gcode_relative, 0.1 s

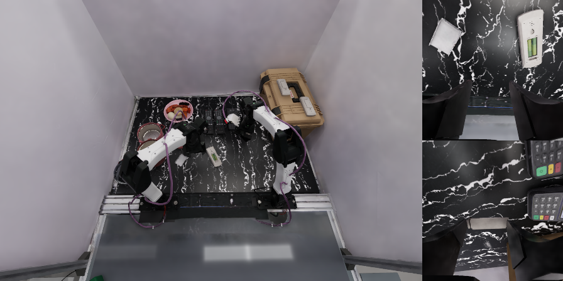R 362 -176 85, 6 19 -98, 96 -27 0, 61. L 227 112 127, 26 -3 -97, 14 -99 6, 60. Camera -179 32 952, 50 0 -86, -1 -100 0

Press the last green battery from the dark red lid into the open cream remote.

T1 G91 G1 X-6.6 Y11.2 Z1.2 A-0.3 B-0.1 C2.2 S55.7
T2 G91 G1 X-0.3 Y11.6 Z6.8 A0.4 B-1.1 C-2.1 S60.3
